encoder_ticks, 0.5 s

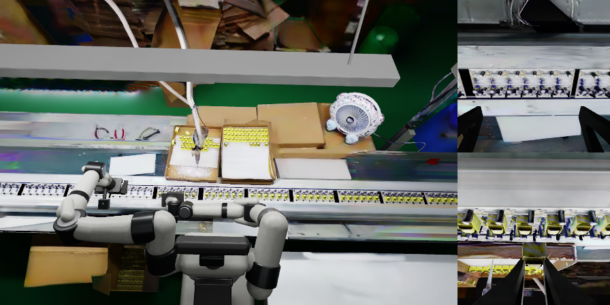R joints -25 -5 -86 -88 -101 1 -86, 331 217 32, 59 1 -81, -2 100 0, 17. L joints -43 84 -54 -92 -103 -61 8, 308 479 119, 0 1 -100, -1 100 1, 89. Camera -111 -29 1288, 48 -1 -88, 2 -100 2
1769,1996,1066,1048,894,2063,1066,17,1557,3005,1433,1005,880,1351,2136,89

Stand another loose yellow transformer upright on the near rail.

1863,1904,1021,1198,833,2100,1097,9,1557,3005,1433,1005,880,1351,2136,89
